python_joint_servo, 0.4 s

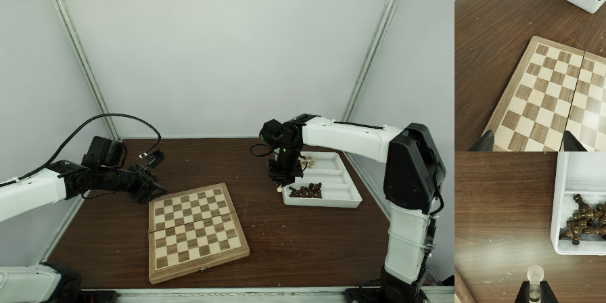R joints 38 110 93 -67 4 39, 317 -172 113, 14 0 -99, -3 -100 0, 12. L joints -23 65 44 -25 22 20, 268 216 162, 44 -60 -67, -80 -61 2, 60. Camera -177 6 656, 78 0 -63, -1 -100 -1
right.servo_j([0.659, 1.921, 1.628, -1.166, 0.078, 0.676])
right.gripper.move(0.012)
left.servo_j([-0.407, 1.137, 0.766, -0.436, 0.377, 0.356])
left.gripper.move(0.060)

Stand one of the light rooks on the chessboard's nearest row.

right.servo_j([0.839, 1.880, 1.615, -1.184, 0.127, 0.910])
right.gripper.move(0.000)
